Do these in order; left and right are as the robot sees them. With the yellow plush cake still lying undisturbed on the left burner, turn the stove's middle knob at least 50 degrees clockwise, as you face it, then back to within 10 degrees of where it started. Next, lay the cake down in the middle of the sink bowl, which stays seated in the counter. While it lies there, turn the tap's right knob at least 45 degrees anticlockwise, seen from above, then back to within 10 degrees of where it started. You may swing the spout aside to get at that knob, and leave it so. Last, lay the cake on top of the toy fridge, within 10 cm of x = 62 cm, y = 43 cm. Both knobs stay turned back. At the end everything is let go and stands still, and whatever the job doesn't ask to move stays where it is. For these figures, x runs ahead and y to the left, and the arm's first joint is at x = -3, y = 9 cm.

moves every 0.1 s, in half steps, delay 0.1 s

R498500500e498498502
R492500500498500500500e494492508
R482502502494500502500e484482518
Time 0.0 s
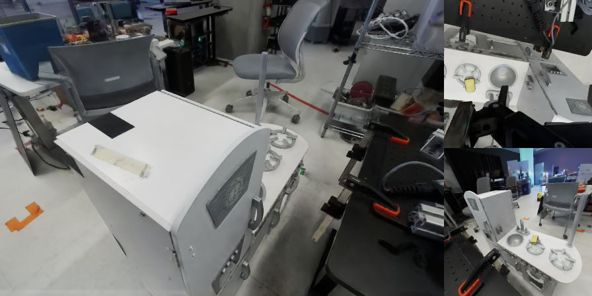C541 R595509339479597491466483408087e701433268

R468504504490498504500e472470530
R450504506486498506500e458456546
R436506511482498506500e443444561
R424510517478498506500e427434575
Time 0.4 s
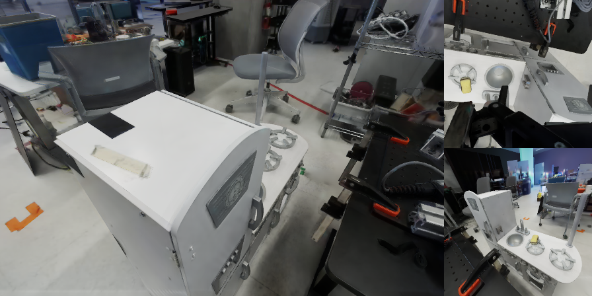C541 R592511339477597487465480408087e698430270

R414516523476498506500e409428587
R406526531476500506500e391428597
R398538539476502504500e373430603
R392552547476504504500e357436609
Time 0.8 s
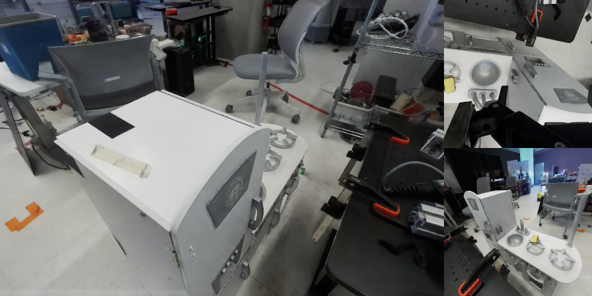C541 R581513340474594477466469411087e688422280

R388568555476506502500e341446613
R385584563478510500500e325460614
R387604571482512496500e311476614
R389624577486514494500e299494610
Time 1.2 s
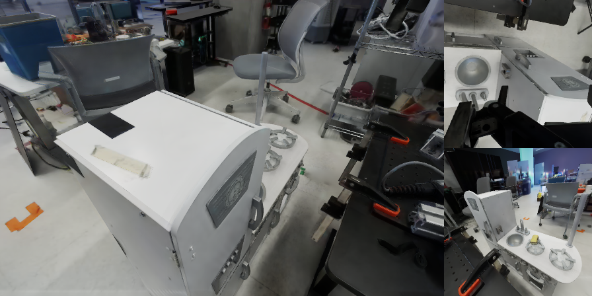C541 R567523346471590468462458417087e669415294

R395644581490514492500e291514604
R405662585494514490500e285536596
R417680587500514488500e285558586
R431694589504516486500e285580576
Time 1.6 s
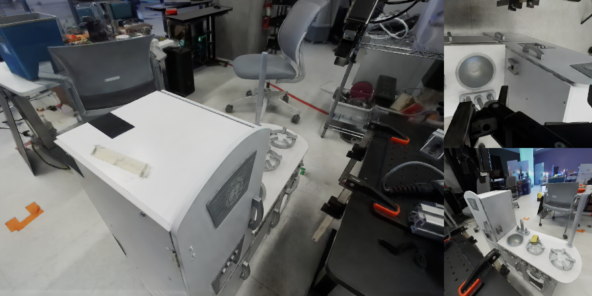C541 R554543355471589465453455424087e642416307

R445704592510514482500e289600560
R463712594516512480500e298620546
R479716594520510478500e310638534
R497716594524508478500e322652522
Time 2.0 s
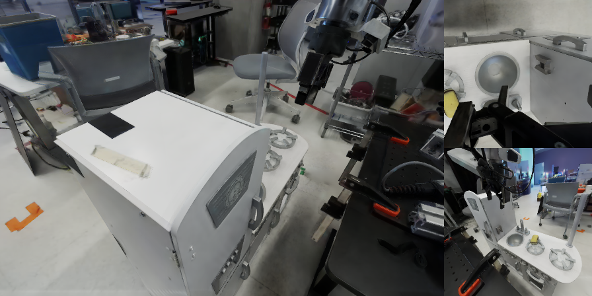C541 R549572366477593471443462427087e614428316

R515712592526506478500e340664511
R529706590530502476500e356672499
R541696588532500476500e376676491
R551682586532496476500e394678483
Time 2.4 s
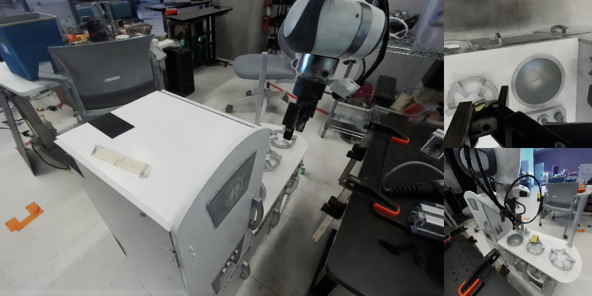C541 R553602376487597482436478426087e592449319

R557668583532494478500e412676477
R561650581532492478500e430670471
R563634577532490480500e446662470
R561618573532490480500e460652470
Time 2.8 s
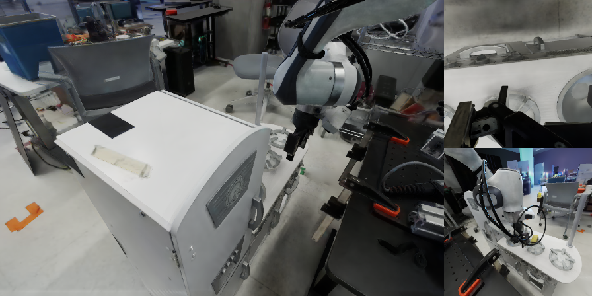C541 R564627385499600495435496424087e580473317

R559602567530488482500e472638470
R553584560526488484500e482624472
R546568552522488488500e490606474
R538552546520490490500e494588478
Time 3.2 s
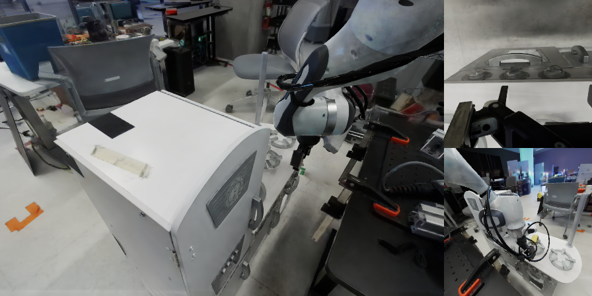C541 R575643392509599508439512422087e575491313

R526536538516492492500e498568482
R514522530512494496500e500546486
R502508522508494498500e500526490
R494500518506496500500
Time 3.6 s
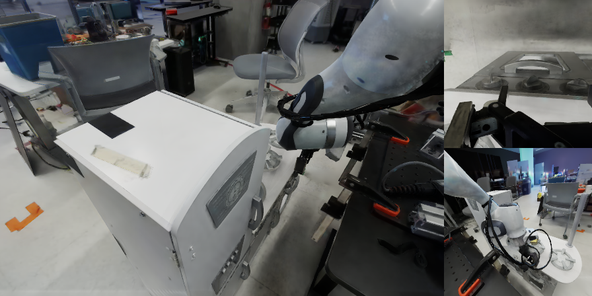C541 R580649396513598514442519421087e575501311

R492494514
R492494512
R494494510
R494494508
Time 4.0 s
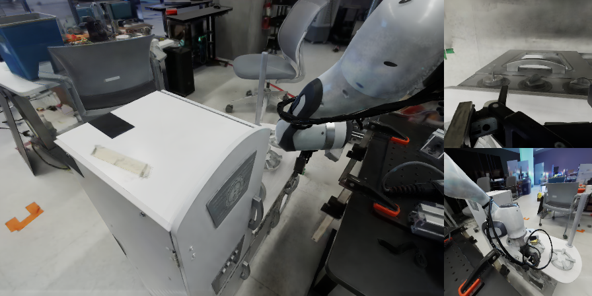C541 R580650397513598515442520421087e575502311

R496496506
R498498504
hold
hold
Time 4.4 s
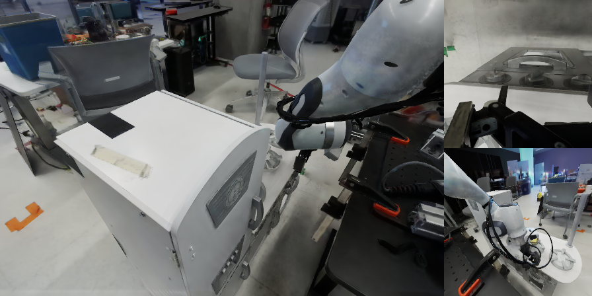C541 R579649398513598516443521421087e575503311

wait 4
R500502500
R500506500
R502518502500500502463
R504528504500500502463
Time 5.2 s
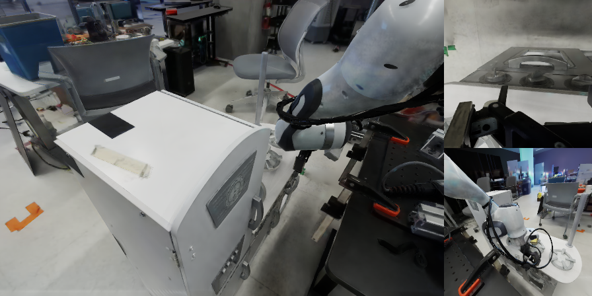C541 R579649398513598517443521421086e575503310

R506542506500500500466
R506550508500500500476e514530540
R504556510502500502487e516532548
R504558510502500504500
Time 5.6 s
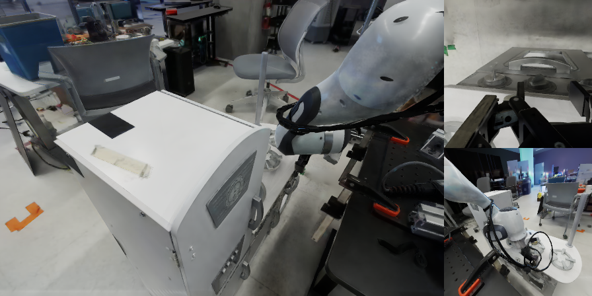C541 R580654399513598518444522420052e576507311

R500554512504500504500
R498550514506498506500
R494546514508498508500e522526552
R492544512510498512500e525524560
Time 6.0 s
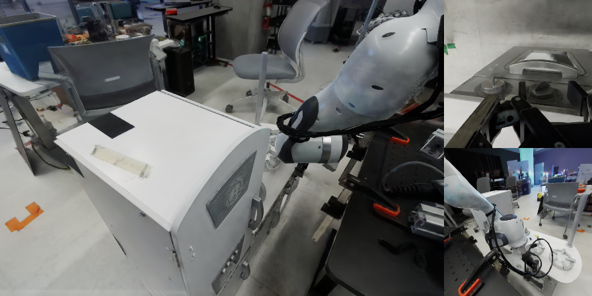C541 R582661400512597521444524421050e578512316

R490542512508498512500
R488536516506498512500
R486526516504498510500
R486522514504500510500e524512550
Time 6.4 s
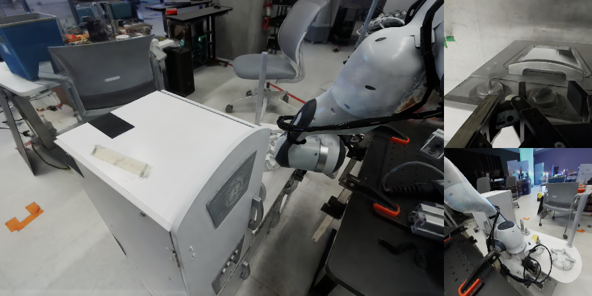C541 R582666401507596526444526421050e580516322

R486520510504500508500e524510548
R488520508502500508500
R488518512502500508500
R488516512502500506500
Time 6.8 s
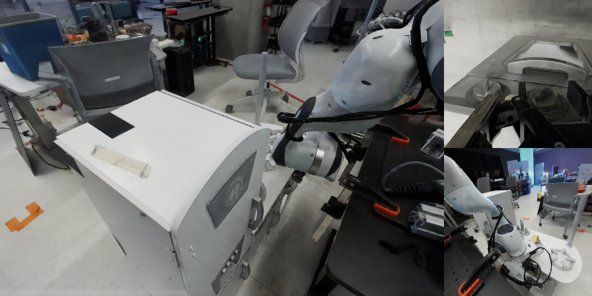C541 R581669402505596528444526421050e583518326

R488512510
R488510506e516504528
R490506504e514500526
R490504504
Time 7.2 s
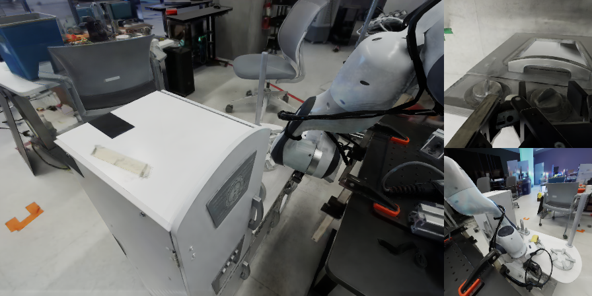C541 R581670403504596529444526421050e584519328

R490502506
R490500506
R492500504
R496498502
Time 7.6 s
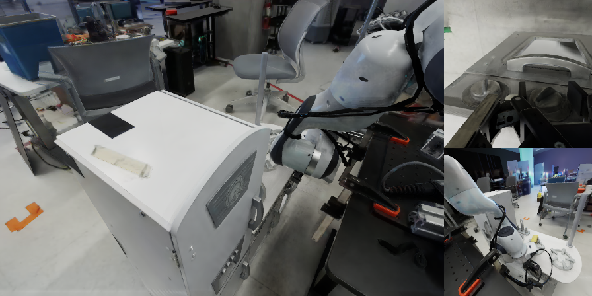C541 R580671404503596529444526421050e585520330

hold
R498496498
R498496496
R498496496
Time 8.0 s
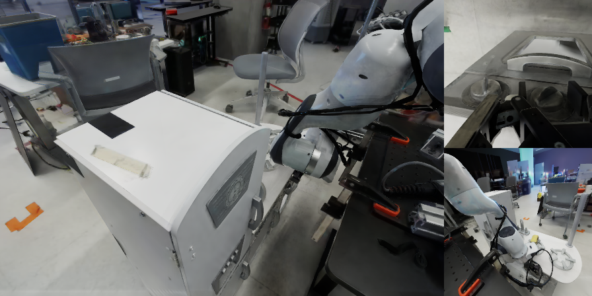C541 R580671404503596529444525421050e586520331

R498496498
R498496498
R500496498
R500496498
R500496498
R500496498498500500492
R500496498498500500492
R500496498498500500490
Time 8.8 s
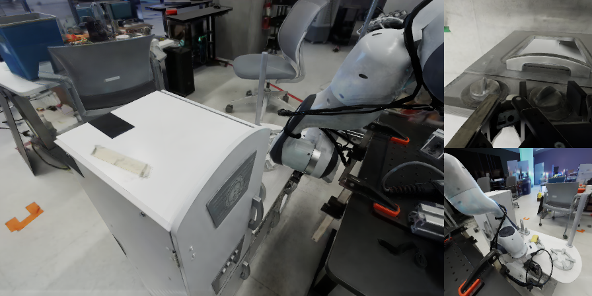C541 R580671404503596529444525421046e586520331

hold
R498500498498500500494
Re508496516
R498502498500502502494e510496518
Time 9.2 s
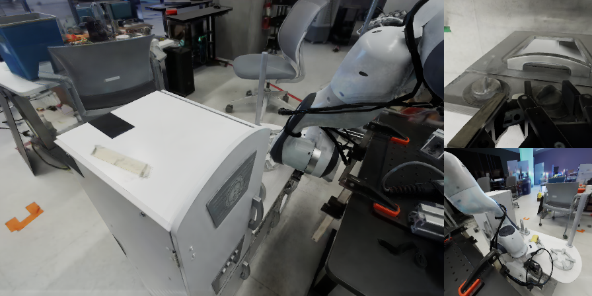C541 R580670404503596529444525421037e586519331

hold
R498502502498502504463
R498502502498500504464
R498504504492500508464
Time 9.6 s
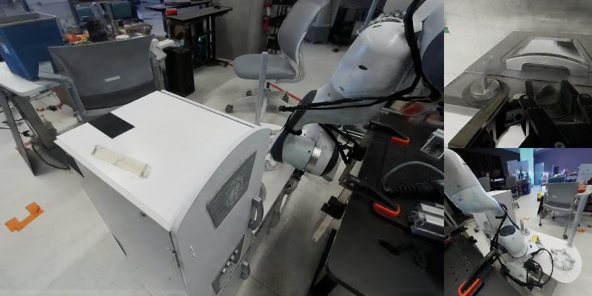C541 R580670403502596527444524421036e586517334

R498504506488500512490e526484546
R498504506482500516490e531476558
R498504506476500520490
R498504506474500524490
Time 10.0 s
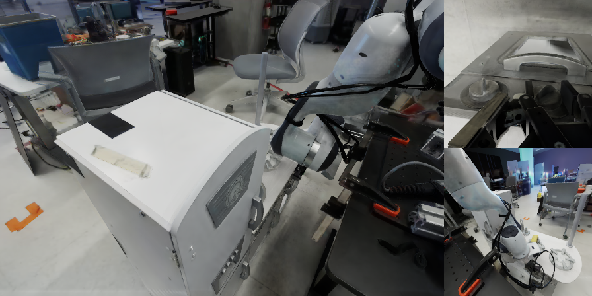C541 R580670403498597523443518420036e589515338

R498506506474500526490
R498506506476500526490
R498506506476500526490
R498506506478500526490
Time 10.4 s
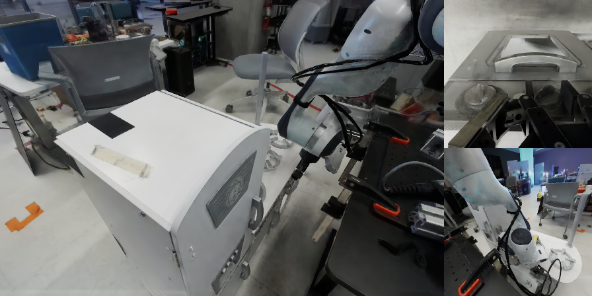C541 R580670403487599510441500419036e594511347

R498506506480500528490
R498508506484502528490
R498508506484502530490
R496508504486504530490
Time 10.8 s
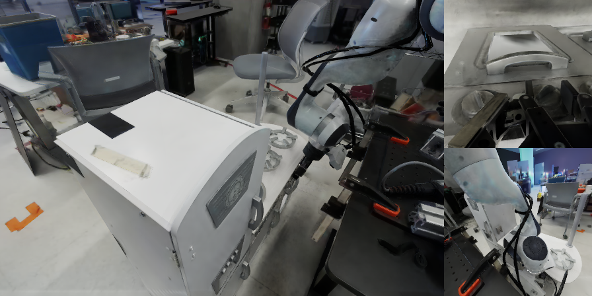C541 R579670403474597500442484420036e600508354

R496508504488504532490
R496508504488504530490
R496508504488506530490
R496508504486506530490
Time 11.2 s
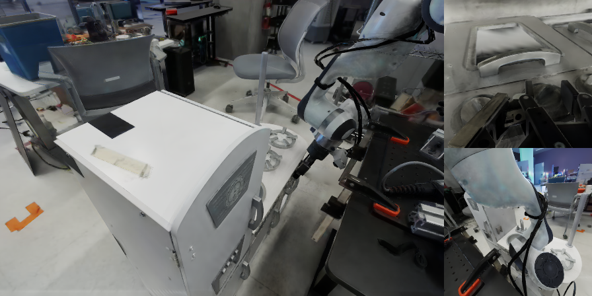C541 R579671403460591493444470423036e607508360

R496510504484506528490
R496510504482504528490
R496510504480504528490
R494510502480504528490
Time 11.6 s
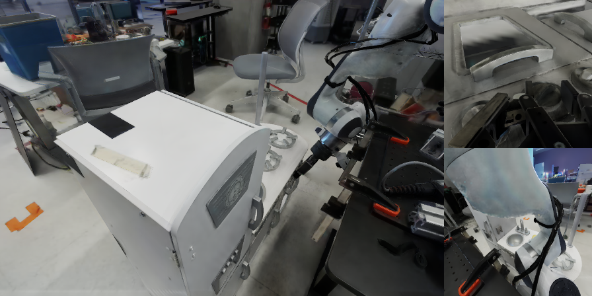C541 R579671403447584488447456427036e614510363

R494510502478504526490
R494508502478504526490
R494508500476504524490
R492508500474502522490
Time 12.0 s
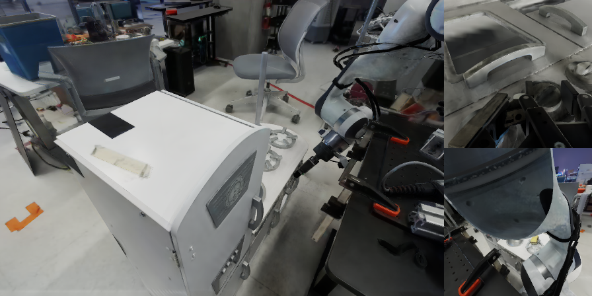C541 R579671403437575482452444433036e620514366

R492506498474500520490
R492506498478500516490
R492506498482500512490
R492506498488498506490
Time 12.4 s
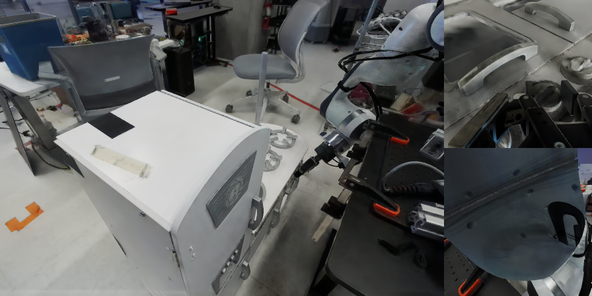C541 R579670403430567477456434439036e625519367

R492506498490498504490
R492506498492498502490e510520496
R492506498494498502490e508520496
R492506500
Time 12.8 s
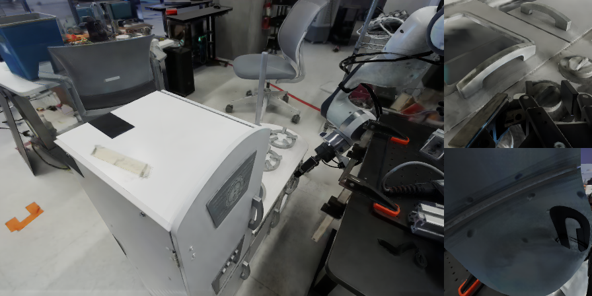C541 R579670403429566474458431441036e627521367

R492506500
R492506500
R492506500
R492506500
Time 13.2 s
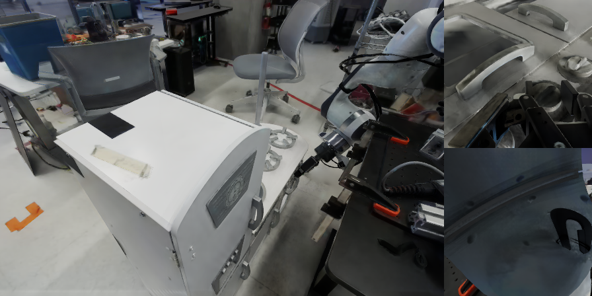C541 R579670403429564473459430442036e628522367

R492506500
R492506500
R492506500
R492506500
R492506498502500498490
R492506498504500496490
R494504496510500492490
R494504496514500488490
R494504494522498482490
R494504494528498476490
R494504494530496470490
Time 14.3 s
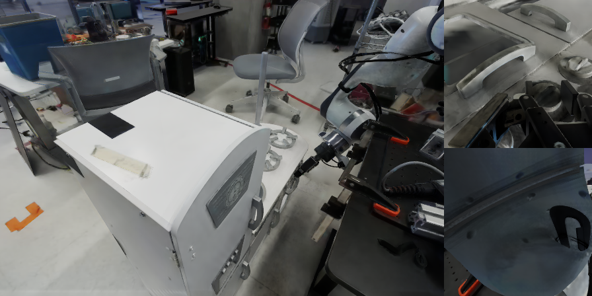C541 R579670403430567475457432440036e626520367

R496504494530496468490
R496504494530494466490
R496504494528496466490
R496504494528496466490
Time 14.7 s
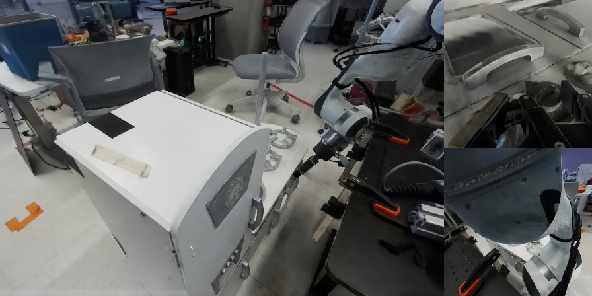C541 R579671403439577481451445432036e620514366

R496504494526496468490
R496504494526496468490
R496504494524496468490
R496504494522496466490
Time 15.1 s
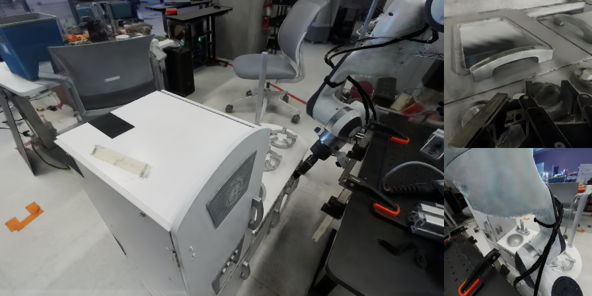C541 R579671403451586488447460426036e613510363

R496504494520496466490
R496504494520496466490
R496504494518498466490
R496504494518498468490
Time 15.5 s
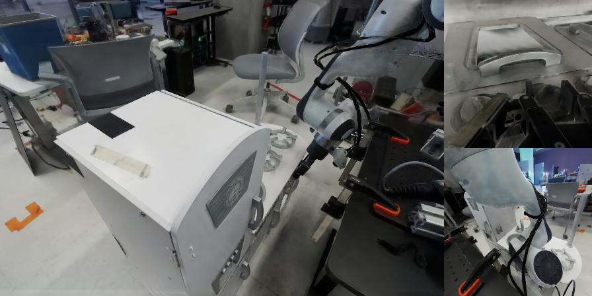C541 R579670403465593495444475421036e606508359

R496504494520498468490
R496504496520498468490
R496504496522500470490
R496504496524500472490
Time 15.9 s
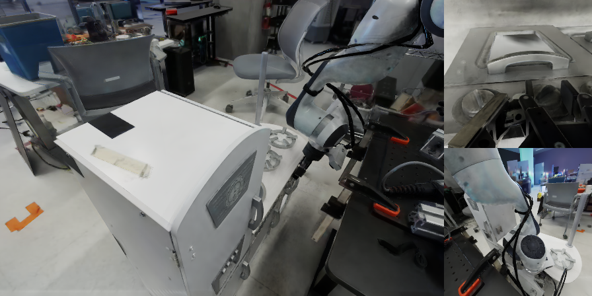C541 R579670403478598503442490419036e600509353

R496504496526500472490
R496504496526500474490
R498504498526500476490
R498504498526500478490
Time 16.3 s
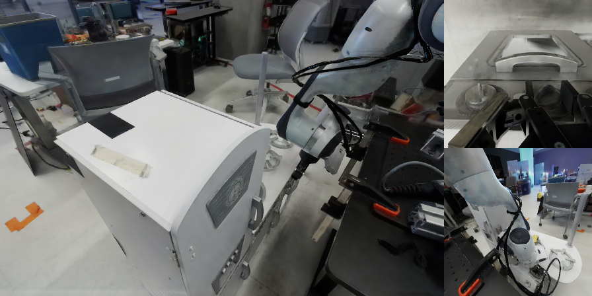C541 R580670403491599514441506419036e594511347

R500504500524498478490
R500504500520498482490
R500504500516498486490e480528460
R500504500512498490490e488520474
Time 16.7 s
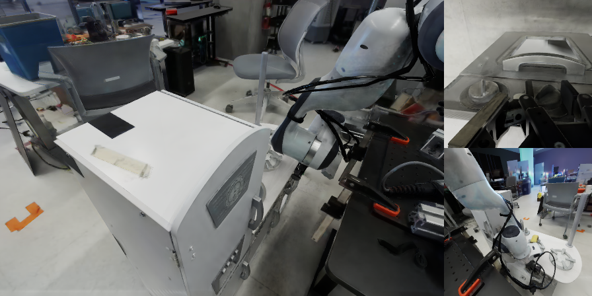C541 R580670403499597524442519421036e590515340

R500504500508498494490
R500504500504498496490
R500504500
R500504500
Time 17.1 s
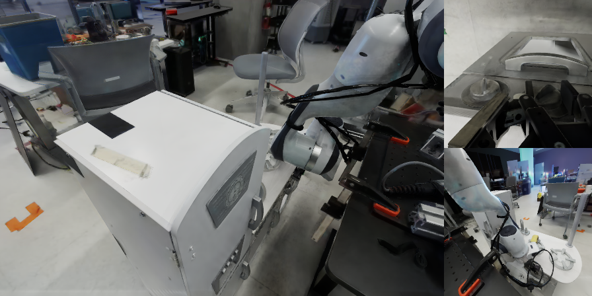C541 R580670403502596526442522421036e589516338

R500504500
R500504500
R500504500
R500504500
R500504500
R500504500
R500504500
R500504500
R500502500502498498490
R500500500500500500490
R500500500500500500517
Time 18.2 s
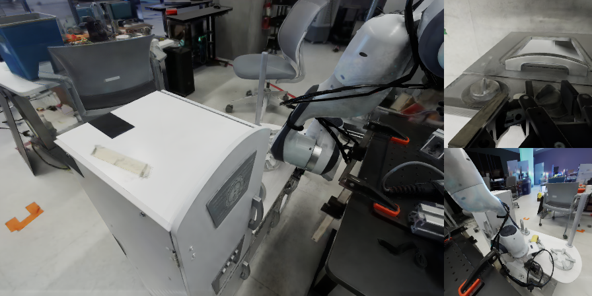C541 R580670403502596526442522421036e589516338

R500500498500500500517
R502500498500500500517
R504498500502500498510
R510496504
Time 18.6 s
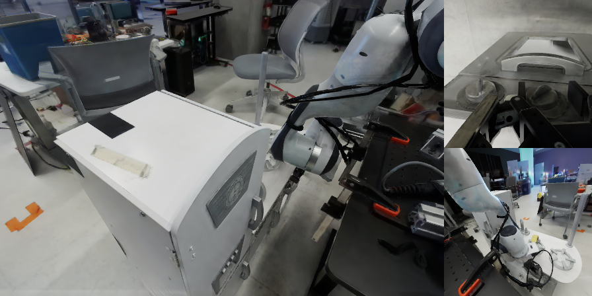C541 R579671402501597525442521422052e589516338

R512494504502498494500e496496496
R518496500500498492500
R524496496496500488500
R532492490494502484500e465494444
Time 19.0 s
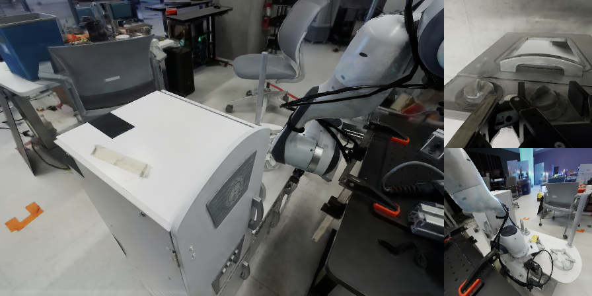C541 R579671402501597524442520421052e589516338

R538486486494502480500
R538478484496502478500
R540474482496502478500
R540468482496500480500
